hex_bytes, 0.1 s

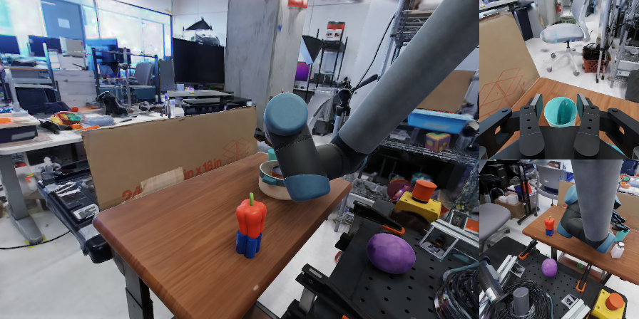R 130 203 661, 15 46 87, 97 9 -22, 44. Camera 300, 3 37 93, 100 -8 0

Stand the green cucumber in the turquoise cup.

8317FA7D28047FA80C027
